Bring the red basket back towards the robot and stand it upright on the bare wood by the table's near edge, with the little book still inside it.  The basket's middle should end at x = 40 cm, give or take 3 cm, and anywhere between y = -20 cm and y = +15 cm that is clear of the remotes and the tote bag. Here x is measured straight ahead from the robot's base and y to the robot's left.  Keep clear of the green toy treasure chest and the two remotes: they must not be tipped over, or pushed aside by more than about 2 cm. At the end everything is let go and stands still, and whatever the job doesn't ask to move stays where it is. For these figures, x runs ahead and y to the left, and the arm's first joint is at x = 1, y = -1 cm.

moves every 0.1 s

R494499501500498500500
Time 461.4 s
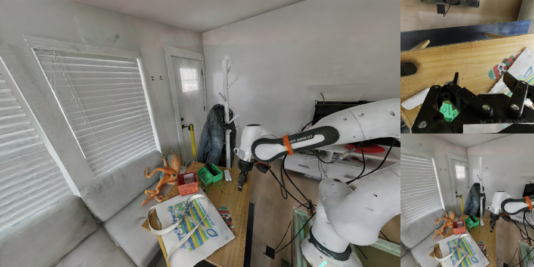C521 R546639381483598489452482414088e653545322

R487498502501496499500
R473495505502492499491
R459492508503489498491
R458492509503489498493
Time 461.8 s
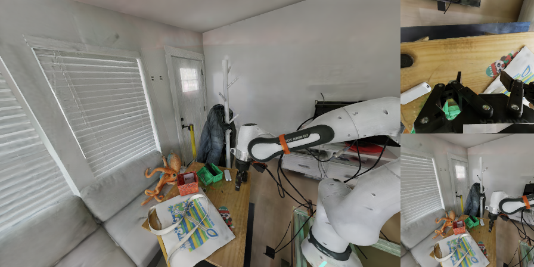C521 R541638381484598489457483411079e649544325

R453493511503487497492
R451494512504486497492
R448493514504485497494
R460495512504488497500
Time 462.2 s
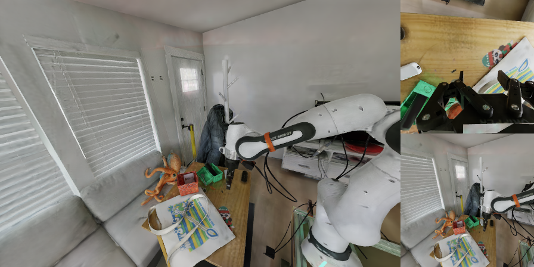C521 R528636383486599490467486407071e638541331

R460495512504488496492
R459494512504487496492
R454492512504485496492
R464493510503488496500
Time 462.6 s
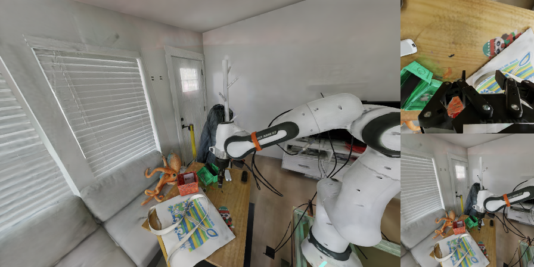C521 R518635386488599491476489404063e629540335

R462494511503488496493
R460495512504487495493
R454493513504485495492
R464495510503488496500
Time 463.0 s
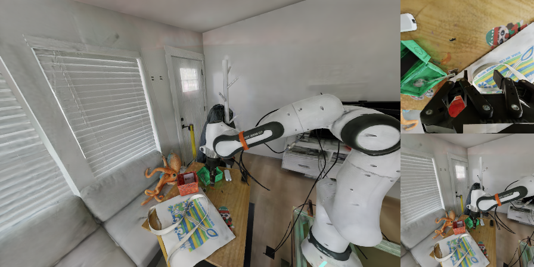C521 R506633388491599493488492401055e617541340

R461496510503488496495
R459496512504487496495
R454495512505485496495
R464496510504488496500
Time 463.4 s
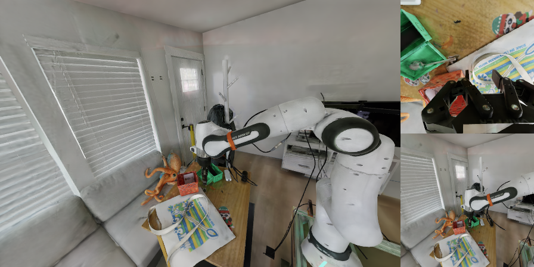C521 R495632390494600495498495400050e607543344

R462497510504488496500
R464498511503489496500
R464497511503489496500
R470497510503490496500
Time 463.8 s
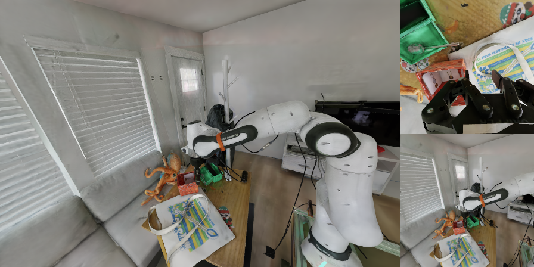C521 R487632392496600496506496400050e599546346

R473498509503491497500
R477498508503492497500
R480497507503493497500
R483497506503494497500
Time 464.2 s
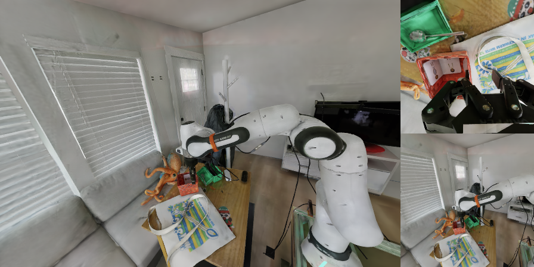C521 R479632394497600497513498401050e592550349

R485497506503494497500
R489497505502495498500
R490497505502495498500
R490497505502495498500
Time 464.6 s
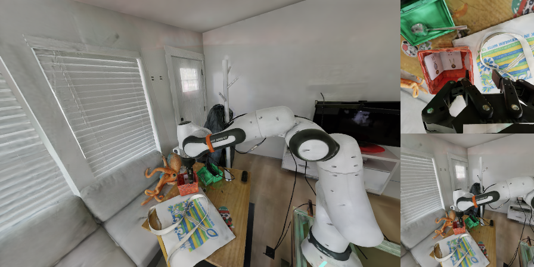C521 R476632395498600498516498401050e589552350

R490498505502495498500
R492498504502496498500
R495498504502497498500
R497498503502497498500
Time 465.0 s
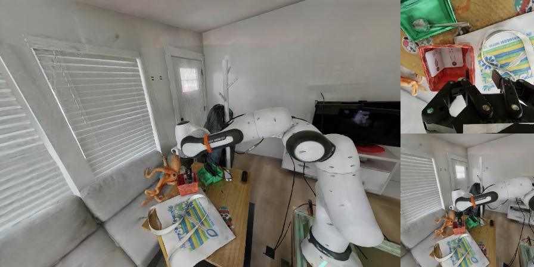C521 R474632395498600498518499402050e587553351

R499498503502498498500
R499498502502498498500
R500498502502498498500
R499498502
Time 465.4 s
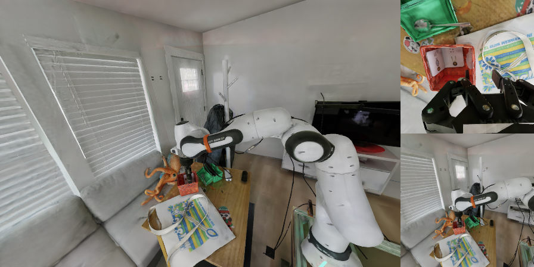C521 R474632395499600499519500402050e586553351

R499499501
hold
hold
hold
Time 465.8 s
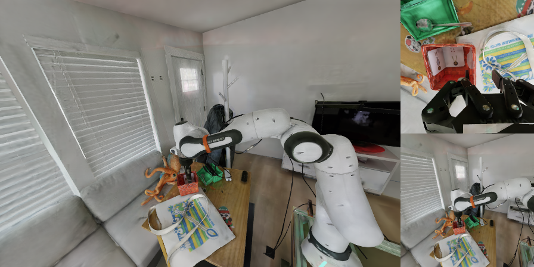C521 R474632396500600500520500402050e586554351

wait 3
R498505501500499500500
R496512502500498500500
R493526503500495500500
R490538504501493501500
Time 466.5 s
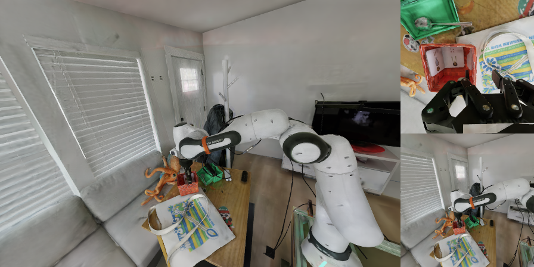C521 R473635396501600500522500403050e584555351

R490535504501494502500
R493537503501497502494
R497536502501499502494
R499530501501499502479
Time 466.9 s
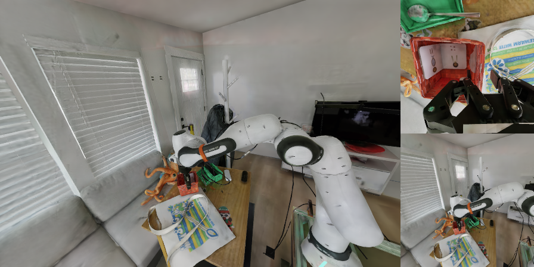C521 R471645397501600500526500403043e581558353

R501524501501500502484
R501515500500500502460
R502508500500500502469
R502504500500500502472
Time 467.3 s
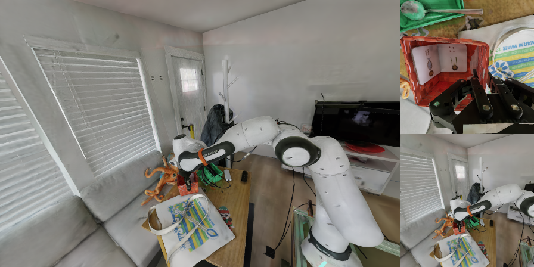C521 R471650397502600500527500404016e580559353

R501503500500500502479
R501503500500500502489
R501503500500500502495
R501499500500500502495
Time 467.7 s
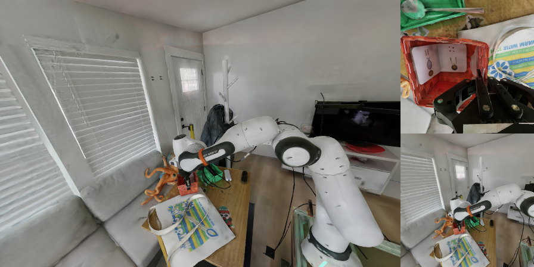C521 R470650397501600501527500404005e580558353

R502495499500500502495
R502484499
R501472499
R500459498
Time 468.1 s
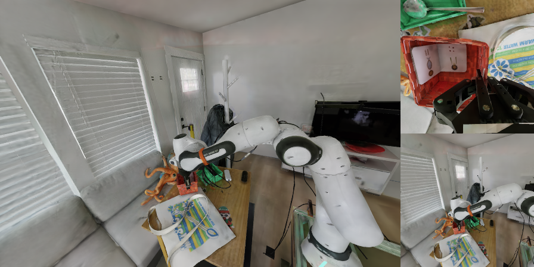C521 R470648397499600501527501404005e581558353

R499449497
R499449497
R498454498
R499469499
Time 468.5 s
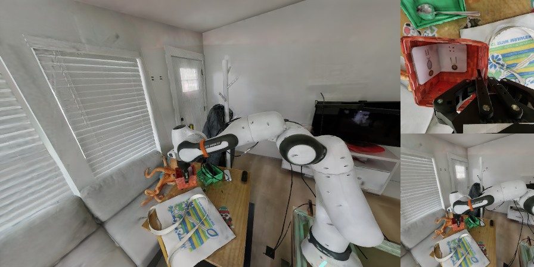C521 R469635397498600502527502404005e582556352

R500482499
R500491499
R501495499
R501495499
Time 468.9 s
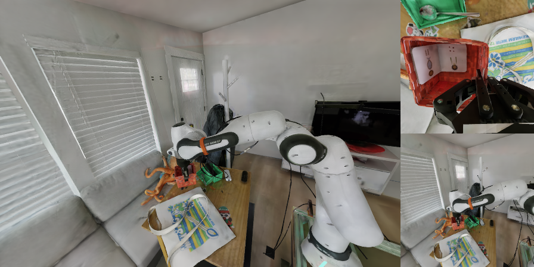C521 R469633397498600502527502404005e583556352

R500495499
R499495499
R498496500
R498498500
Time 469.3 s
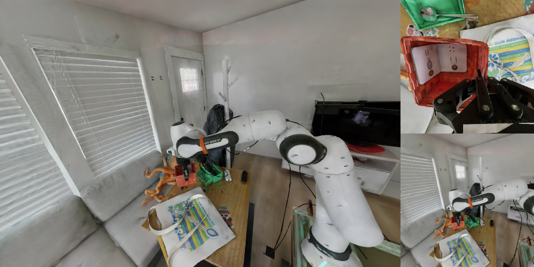C521 R470632397499600501527501404005e582556352

R498501500
R498502500
R499502500
hold
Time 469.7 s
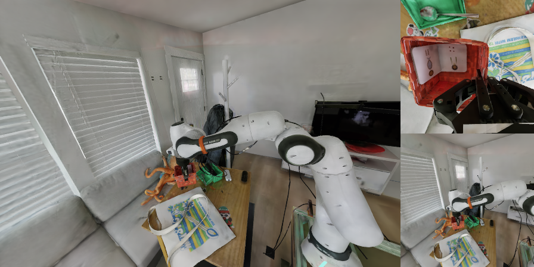C521 R469632397500600501527501404005e582557352

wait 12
R508499496500498500495
R515499494500496500495
R529499489501491500495
R542500486501487501495
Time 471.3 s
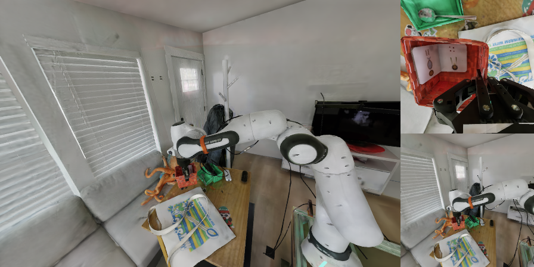C521 R472632395500600500529500404005e584555351

R547500486501485502495
R552500486502484502495
R556501485502483502495
R558502485502482503495
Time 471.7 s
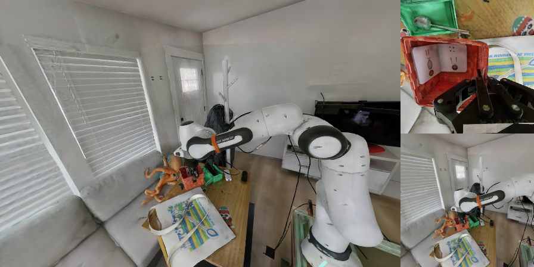C521 R484631391500600500541500409005e595548347

R547503488502485503495
R548503489502485503495
R548503490502485503495
R552504490502483503495
